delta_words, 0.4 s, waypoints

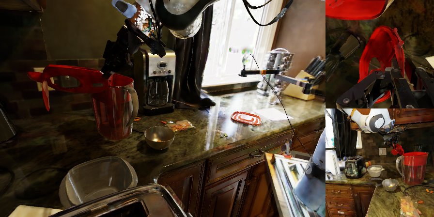R -175 110 557, -61 79 -1, 56 43 -71, 13. Camera 413, 1 37 93, 100 -4 0

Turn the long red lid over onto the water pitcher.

R right 19 up 45 away 25 tipnear 17 ccw 1 tipleft 9 close 13
